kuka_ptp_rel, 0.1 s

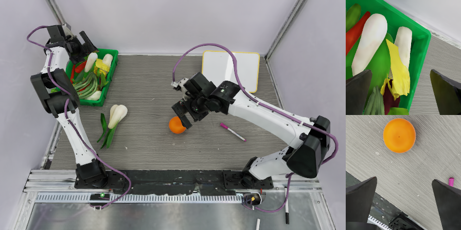R joints 49 82 72 -51 3 6, 215 -66 177, 36 32 -88, 67 -74 0, 88. L joints 19 133 119 -25 21 -18, 598 438 149, 80 -11 -59, 22 -86 46, 88. Camera -155 20 836, 50 -1 -87, 0 -100 1

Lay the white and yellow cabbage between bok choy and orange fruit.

R: PTP_REL {A1 0.01, A2 -0.20, A3 -0.04, A4 -0.06, A5 -0.09, A6 -0.03}
R: GRIP(89.2)
L: PTP_REL {A1 -0.05, A2 0.41, A3 0.54, A4 -0.10, A5 -0.11, A6 -0.55}
L: GRIP(88.9)
